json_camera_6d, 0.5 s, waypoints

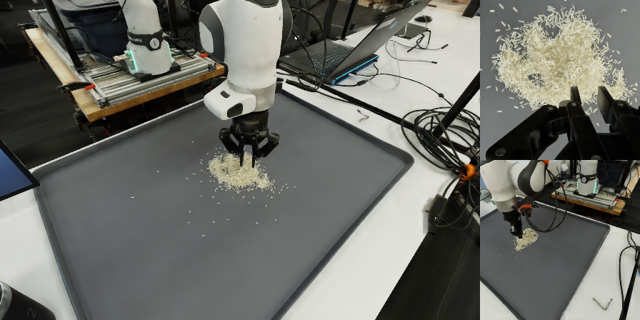R 19 2 573, -1 70 71, 99 12 -10, 24. Camera 454, 3 -70 -72
{"arm": {"position": [0.019, 0.002, 0.573], "rotation": [0.157, -0.702, 0.694, 0.988, 0.119, -0.103], "gripper": 0.024}}

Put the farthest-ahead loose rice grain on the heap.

{"arm": {"position": [0.081, 0.098, 0.495], "rotation": [0.065, -0.716, 0.695, 0.997, 0.068, -0.023], "gripper": 0.024}}
